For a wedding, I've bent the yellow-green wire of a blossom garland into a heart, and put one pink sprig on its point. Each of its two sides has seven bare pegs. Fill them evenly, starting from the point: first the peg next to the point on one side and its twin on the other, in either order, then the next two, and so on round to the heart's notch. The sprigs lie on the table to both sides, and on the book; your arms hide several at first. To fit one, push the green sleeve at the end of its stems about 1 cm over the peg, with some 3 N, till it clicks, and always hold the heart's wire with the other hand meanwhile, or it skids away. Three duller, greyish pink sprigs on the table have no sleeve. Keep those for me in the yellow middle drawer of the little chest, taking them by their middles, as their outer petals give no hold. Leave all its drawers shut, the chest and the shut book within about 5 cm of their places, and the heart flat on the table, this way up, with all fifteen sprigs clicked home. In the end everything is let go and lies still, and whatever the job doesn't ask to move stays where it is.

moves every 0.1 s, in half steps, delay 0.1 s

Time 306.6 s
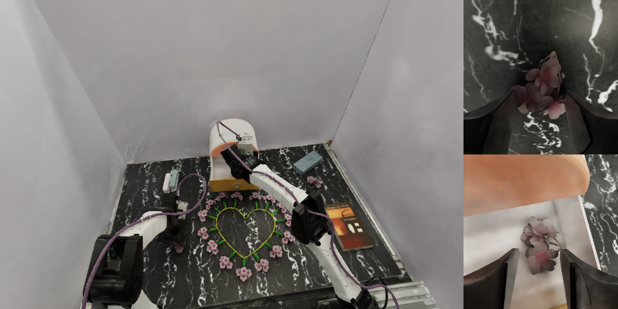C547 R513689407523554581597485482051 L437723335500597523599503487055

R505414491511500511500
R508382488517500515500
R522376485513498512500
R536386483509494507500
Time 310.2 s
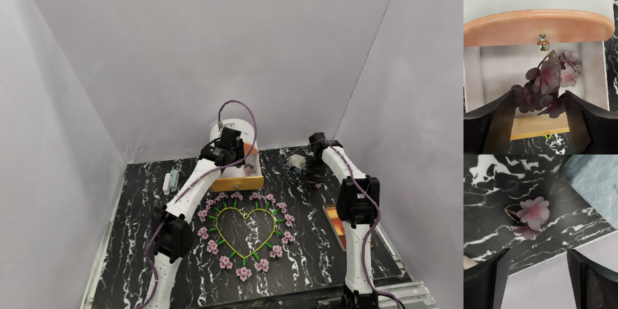C547 R592708408501596529514471595067 L496671400510563577599485499055

R501494502 L501480504505504502500
R500496500 L501482504505504502500
R500496500 L501482504
L501488504
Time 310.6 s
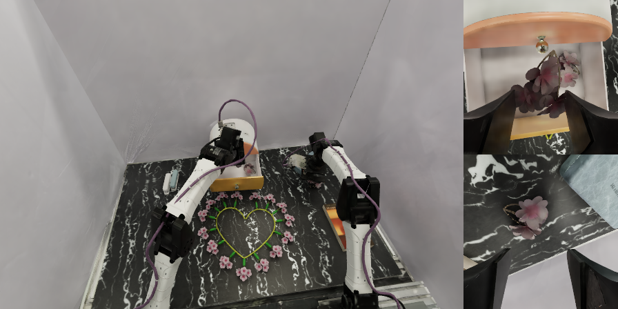C547 R592708408501596529514471595067 L496670400511563577599486498055

L501496502
hold
hold
hold
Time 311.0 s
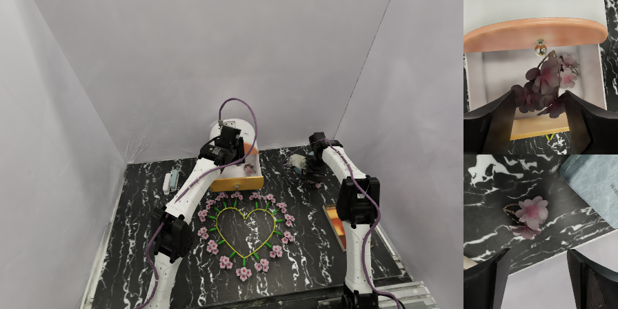C547 R592708408501596529514471595067 L496668401511562578599487497055

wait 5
R499510498497500499500 L501512502498498501500
R499522498 L501524504496498501500
R497544499493500498500 L503542507493498503500
R497566497488500498500 L504556509491498504500
R497584497487502499500 L504566509489498504500
R499600498484502498500 L504568509489498504500
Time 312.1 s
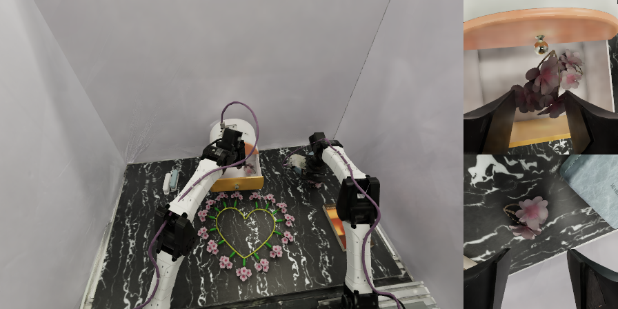C547 R592709408501596529514471595067 L496675402510565575599488497055

R499598498485502500500 L501562508489498504500
R499584498487502499500 L500560506489498504500
R500558500493502498495 L500548506493498503500
R499542503496500500495 L499536503494498502500
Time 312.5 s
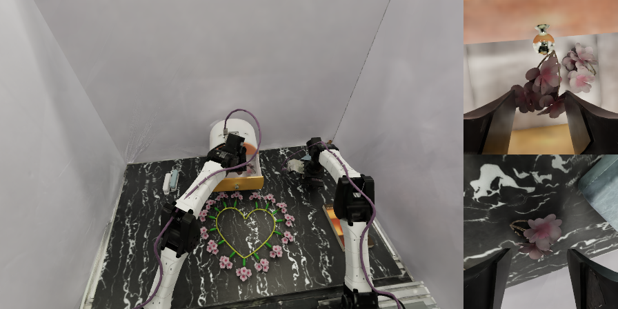C547 R592717407501597523514477596067 L497686403508570571600491497055

R499536503497500499494 L498518501
R500538500496502500494 L498512501
R497538499496502500495 L498512501
R499538498496502500494 L498512501
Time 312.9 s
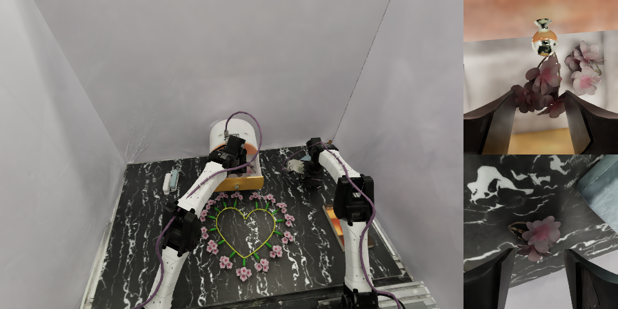C547 R592718408501597524514476596059 L497688403507571570600492498055

R499536496495500498494 L498512501498498501520
R500532496493502498494 L498510501498498501520
R502524493495502498494 L498510501498498501515
R502510495497502499494 L498508501
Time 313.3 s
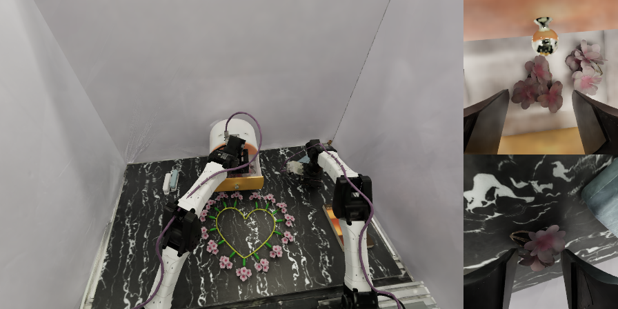C547 R592721408501597523514477596053 L497689403507571570600492498073

R501496497500502500494
R500492500502500499494
R500492500503500501494
R500492500503500501494
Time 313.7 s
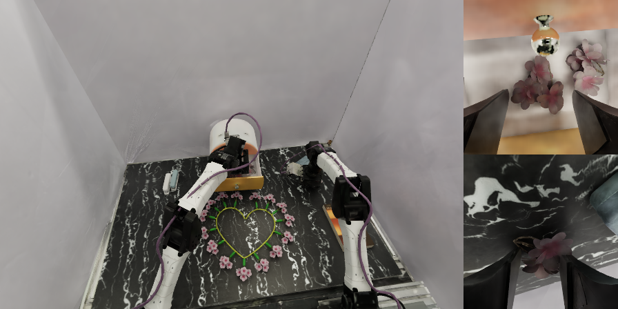C547 R592723408502598521514479597046 L497690403507572569600492498074

R497492499501500502495
R497492499501500502495
R497492499500500500507
R497492499
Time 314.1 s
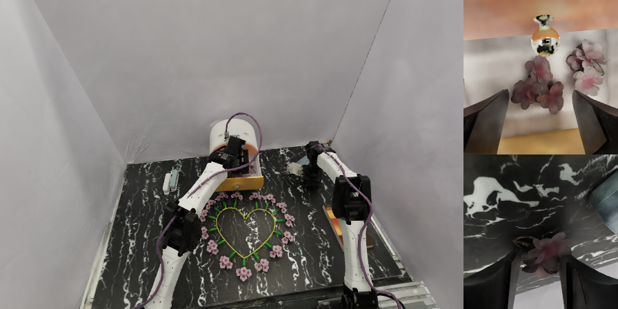C547 R593723408502598521514478597045 L497690403507572569600492498074

R497494499
R497494499
R497494499 L497482499504500499500
R497494499 L497466499506500498500
R499494498 L495426493512500493500
R499494498 L494386490520500490500
R497494499 L484350483527500487495
R499496498 L478318477533500485495
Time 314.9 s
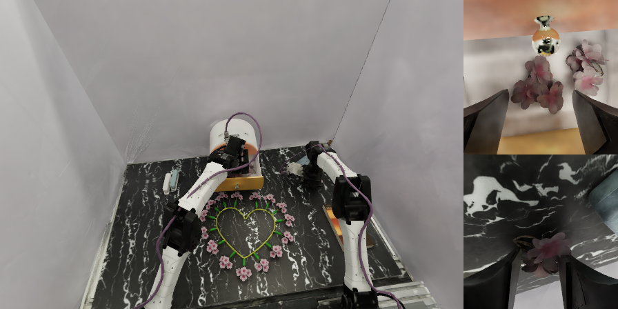C547 R593723408502598522514478597044 L497690403507572569600492498074

R499498498500500500507 L439322471541504488494
L405340473546508490494
R499480498 L365374470549512498494
R499464498500500500507 L341380484556514501494
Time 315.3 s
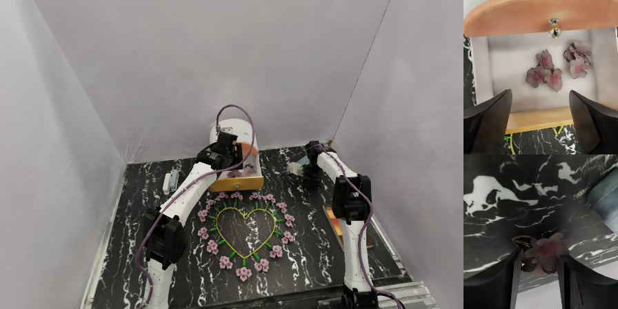C547 R593723408502598522514478597041 L489672396510563577599489496065

R493416498506508504500 L339380491562516503494
R490368506514518507500 L351378488564520505494
R470330512537550522507 L375380487563522507494
R453314512553580537500 L391388485559522509494
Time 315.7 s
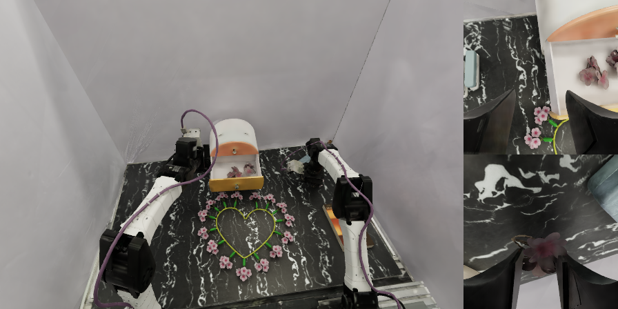C547 R592715407502598521520479596039 L461663392509548587599491495057

R438320505563602557500 L418400488551522510494
R431336515569614571507 L437412486545522510494
R429356526571614586500 L461428488536520509494
R428366535571612599500 L478440487529518508494
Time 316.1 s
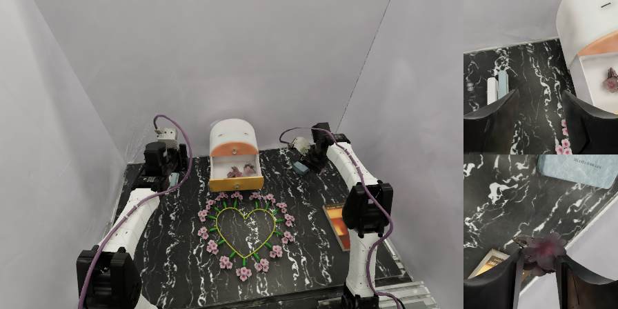C547 R585687403498588547564465569037 L444655391511532594599495490049

R410364538570602610500 L494446490524514506494
R391350541571594620500 L502452488519512505494
R359352541563570615500 L504456488517510504494
R339362538555550605500 L501458487515508505494
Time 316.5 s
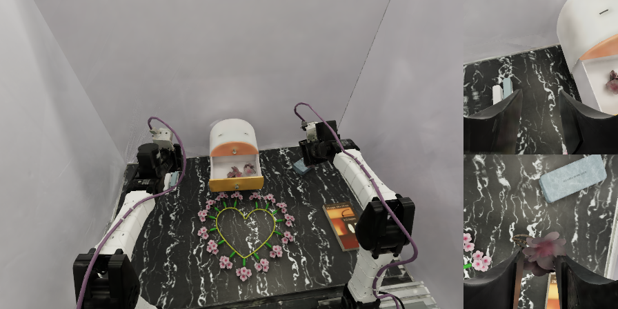C547 R572671402491570571598491520037 L443653391514527595599496486041

R322396534538522580500 L501460487515508505494
R316434526525504557500 L499460487515506505494
R319464520515490533500 L499462487512506504494
R320474524514482520500 L500472494510504503494
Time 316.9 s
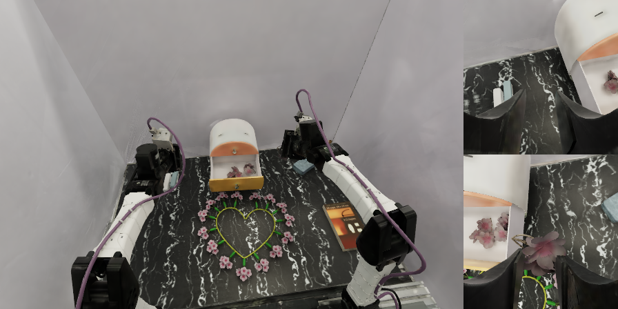C547 R544659400475554580596525513037 L443651390516524596599498484033

R321482530513478512500 L499490498504502500494
R324496527512476508500 L501506502500500500494
R325498524513474506500 L499514503496500500494
R326502517513474506500 L499512503496500500495
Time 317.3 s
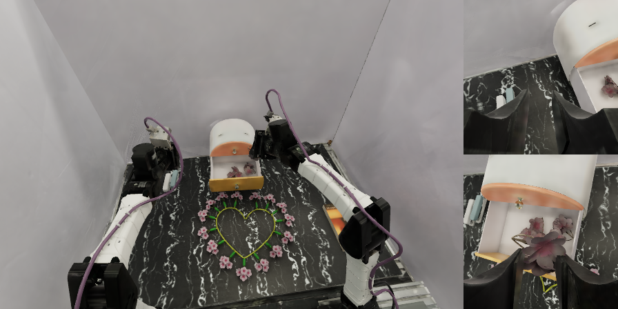C547 R515656399459550576591531528037 L443647389518520596598500482025

R344518519510478503500 L499510503
R361534519507480502500 L499510503
R403558526501488497500 L499510503
R437574531498494494500 L499510503
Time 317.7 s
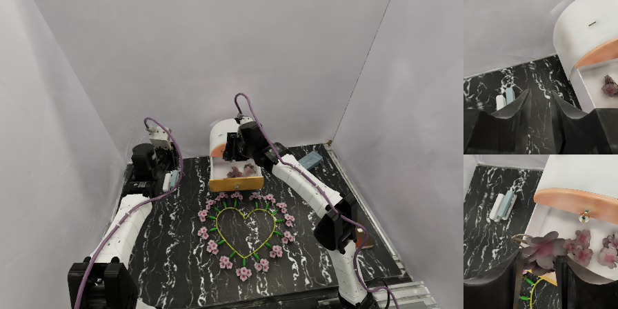C547 R490658398448547571585532541037 L443647389518520596598500482021

R469566531498498494500 L499510503
R483550533 L501508502
R488524529 L501508502
R489508526507500502500 L501508502
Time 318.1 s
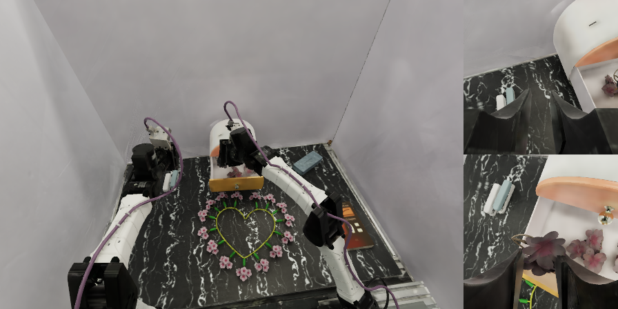C547 R486667399448552568586531541037 L443647389518520596598500482021

R489508526507500502500 L501506502
R489508526507500502500
R489508526507500502500
R490508528507500502500 L500494500
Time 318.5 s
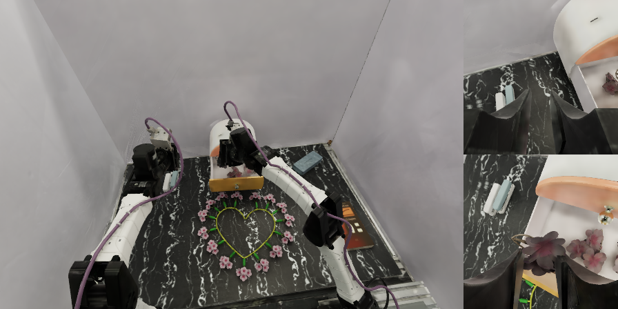C547 R485667399448552568586531541037 L443649389518522596598499482021

R491508525507500502500 L500494500
R493504520507500502500 L500494500
R495492515507500502500 L500494500
R497482510508500503500 L500494500
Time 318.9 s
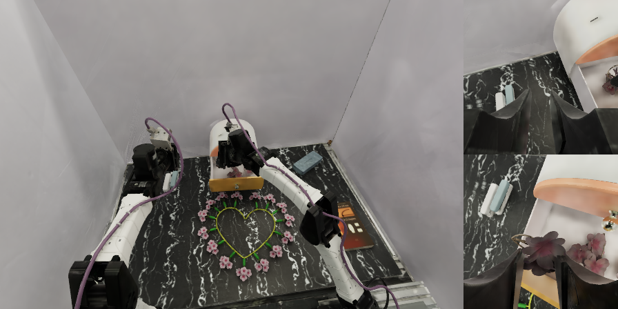C547 R484670401448553567586531541037 L443649389518522596598499482021

R498482507507500502500 L500494500
R501492502 L500494500
L500494500
L500496500
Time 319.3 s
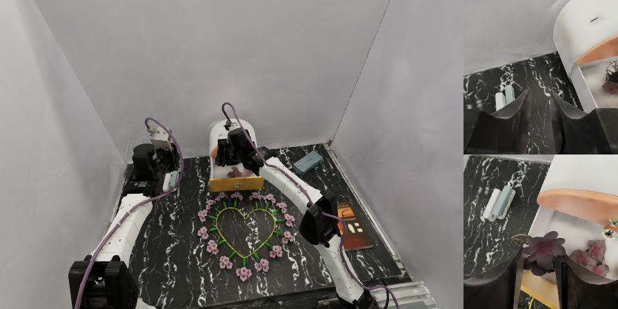C547 R483668402447550569585530543037 L443649389518522596598499482021

R504500499 L500496500
R504502499
R504502499
R504502499
R504502499
R503502497
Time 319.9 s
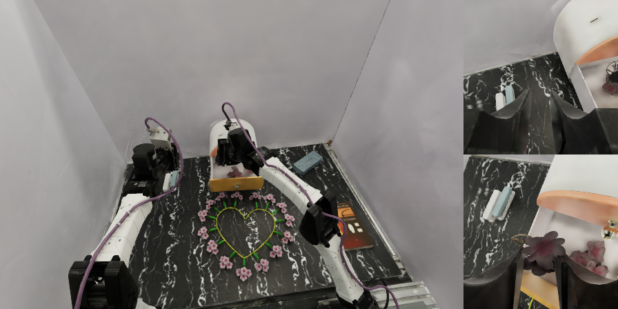C547 R483668402448549569585530543037 L443648389518522596598499482021

R503502497
R503502497
R501512497497500499490
R500524500495500498490
R498540501494500496490
R495550504491500495490
R494572507488500492490
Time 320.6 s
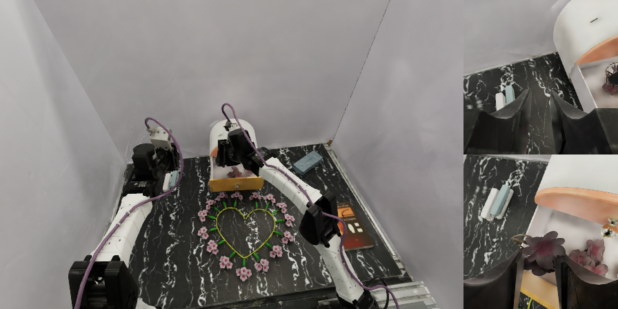C547 R484670402448551569585530543036 L443648389518522596598499482021

R493588509487500490490
R493598509486500491490
R494594507486500491490
R496576506488500492490
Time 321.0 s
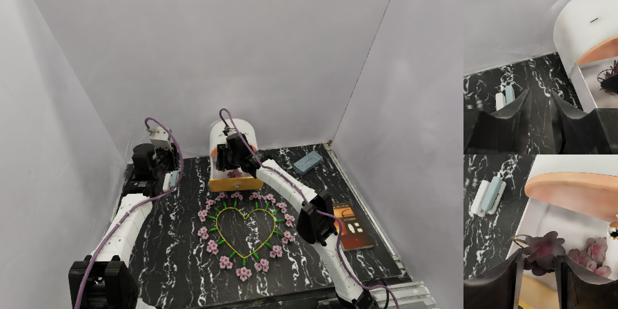C547 R483678403450555567586529541036 L443648389518522596598499482021

R495568504491500493490
R496558501491500495490
R496548501491500495490
R499540503494500496490
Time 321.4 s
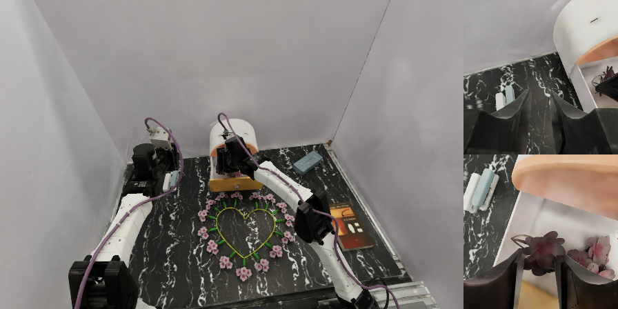C547 R483684403451558565587528541036 L443648389518522596598499482021

R496540501494500496490
R496534501495500498521
R498532501495500498521
R499532503495500498517
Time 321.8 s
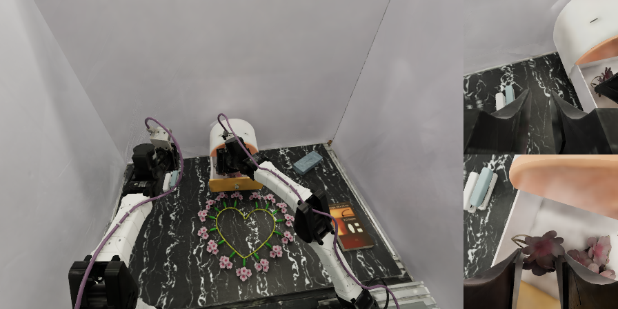C547 R483685403451558565587528540047 L443648389518522596598499482021

R498532501
R496532501
R498526501
R498512501
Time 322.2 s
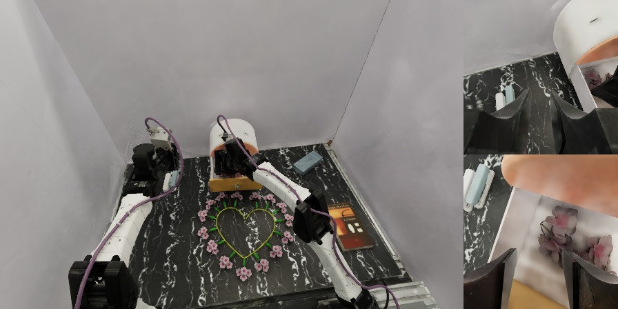C547 R483688403452560564588527540055 L443648389518522596598499482021

hold
R497492499
R497492499
R497492499
R499476498503500503500
R499460498506500504500
R502422495510500509500 L515500511
R504382490516500513500 L530500522502504499500
R510350483522500517460 L562504548502510499500
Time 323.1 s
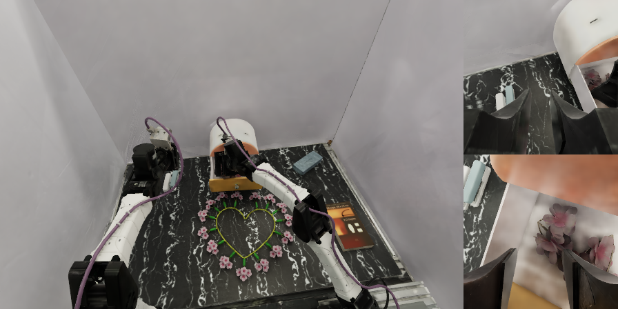C547 R483690403452561563588527540055 L443647390518521596598499482021

R516320474525502520460 L593518571499514498500
R531336443529512519460 L613530589497518499500
R543368418531522518483 L618534591497518499500
R560416379531534513490 L613528591501516497500
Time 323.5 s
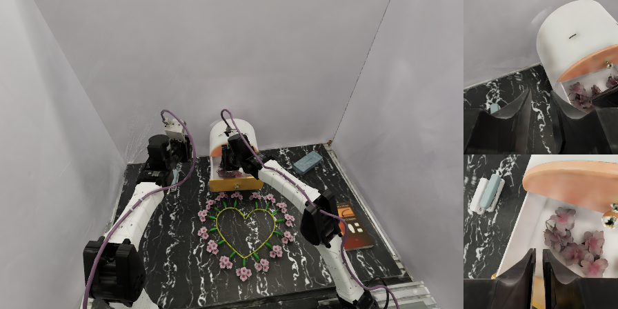C547 R486676399451555568587528540005 L457647400527520594596500473021

R558428365537540518500 L612520587503514497500
R562444370545548521500 L611518585506514498500
R572454383550554528500 L611520585506514498500
R573488430553558531500 L598524573503512497500
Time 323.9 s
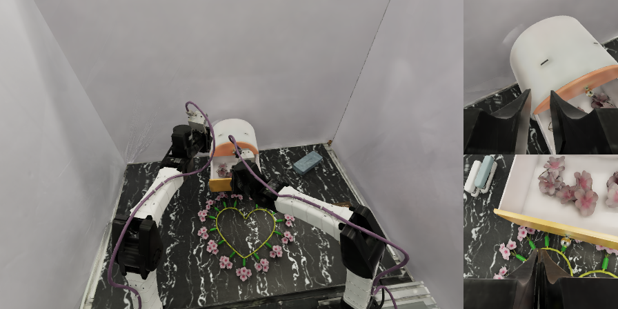C547 R496676373461548579592523531000 L474648414536516592593500464021

R571522467552558533500 L585528563499510498500
R558540509547550533500 L559532541496508500500
R547544526544544530500 L543534528494506500500
R527520547537532528500 L526538511492504501500
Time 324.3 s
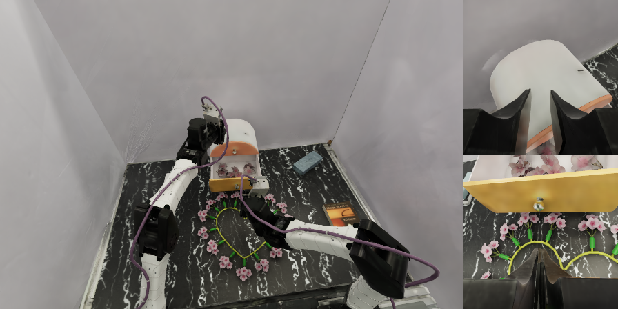C547 R506687364477529593596524516000 L486648424541511590591501458021

R515506554530524522500 L517538504490502502500
R509482561524516516500 L515538500490502502500
R511470565518512512500 L513538501490500502500
R511468560512510508500 L513536501490502502500
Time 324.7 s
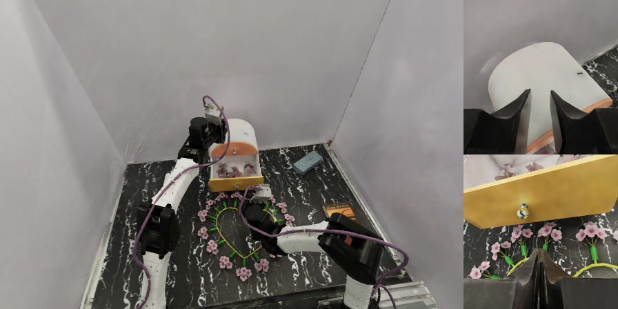C547 R507693370484517597595531511000 L487648425541510590591501458021

R501466551509506507500 L513536501490502502500
R493470531508500503500 L513534501490502502500
R492480518 L509528501492500501500
R494488511 L504516500
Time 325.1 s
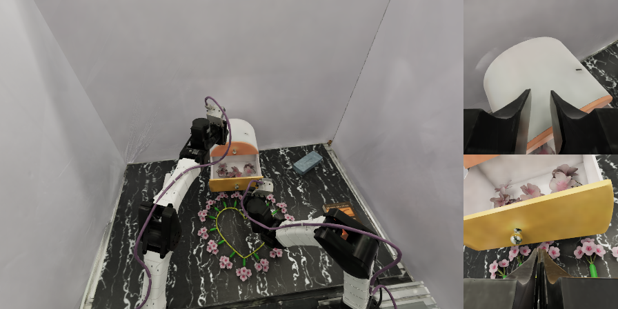C547 R509690376487513598594533508000 L488651425542514590591500457021

R496488510
R497488510 L497492499
R498488512 L496492500
R497488510 L496492501
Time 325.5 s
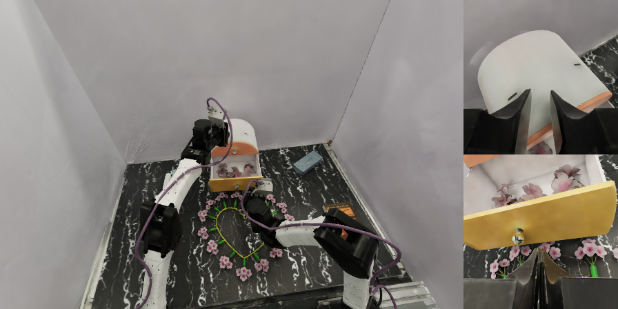C547 R508690376486512598594533509000 L489653425542516589590499457021

R498492507 L496492501
R499496503 L498492501
L498492501
L498492501
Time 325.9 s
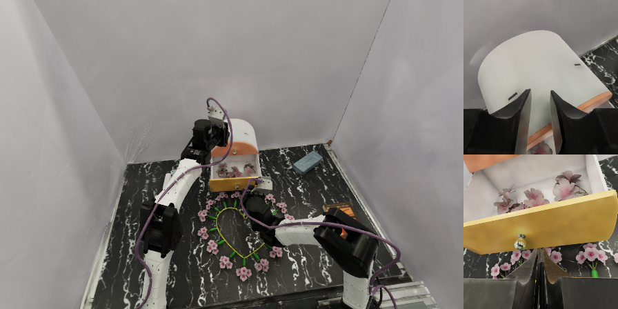C547 R508689378486511598594533510000 L489653425542516589590499457021

L497492499
L497492499
L498508501
L500524500
L499550498496500501500
L498576494489500504500
R500504515 L494598485475500508500
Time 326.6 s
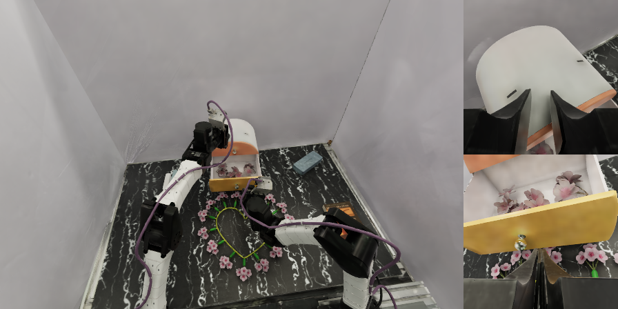C547 R508689378486511598594533510000 L489657425542516589591499458021

R498506529 L492630475459500512500
R498508550 L489654466448500516500
R499512563 L486678458440500517500
R495510575 L486676458440500517500
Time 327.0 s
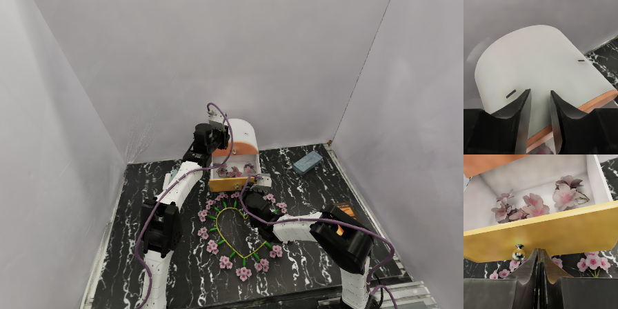C547 R508689383487511599594533509000 L489658426542515590591499458021

R494510582 L486672458442500517500
R493510591 L486672458443500518500
R495512595496498495500 L487672458443502518500
R494514588496498495500 L488672459443502518500
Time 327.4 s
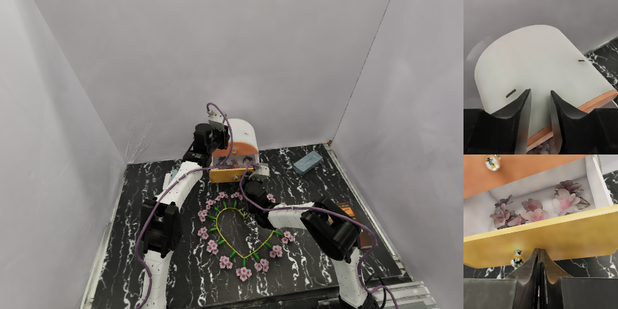C547 R507689397488509599593535508000 L489658426542515590591498458021

R494516578493496494500 L488672459443502518500
R495518558493496494500 L488670459443502518500
R497518546493496492500 L489668461445502518500
R498518538493496492500 L490668463445502518500
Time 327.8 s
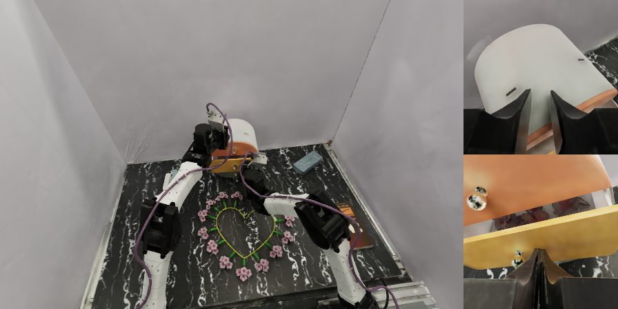C547 R506689410488508599593536508000 L489658425542515590591498458021

R499518535493498494500 L490668463445502518500
R499518530493498494500 L490668463445502518500
R500518526493498494500 L490668463445502518500
R501518514493498494500 L490668463445502518500
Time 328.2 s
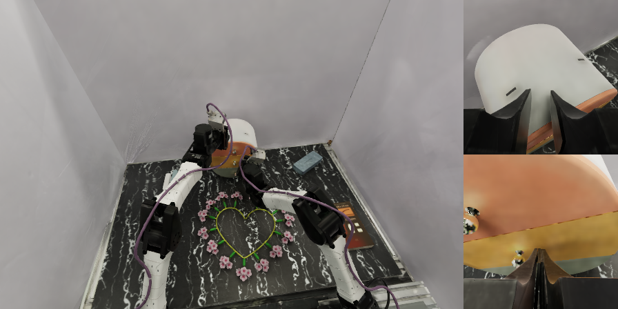C547 R505689416488509599593535508000 L489658425541515590591498458021

R504516509494498496500 L490668463443502518500
R507514506494498496500 L490668463443502518500
R509514505 L490668463443502518500
R509512505 L490668463443502518500
